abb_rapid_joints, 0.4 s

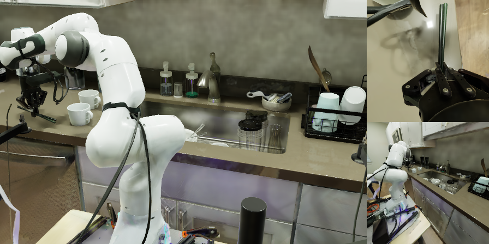R joints 44 44 23 -69 -17 110 -7, 374 644 38, -2 0 -100, -97 25 2, 12. Camera -741 -364 604, 87 28 -40, 31 -95 0
MoveAbsJ [44.2,43.7,23.3,-69.3,-16.9,109.7,-6.9], vmax, fine, tool0;
g_MoveTo 11.7;

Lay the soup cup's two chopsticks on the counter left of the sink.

MoveAbsJ [44.3,46.2,22.6,-68.1,-18.0,111.4,-8.0], vmax, fine, tool0;
g_MoveTo 0.4;
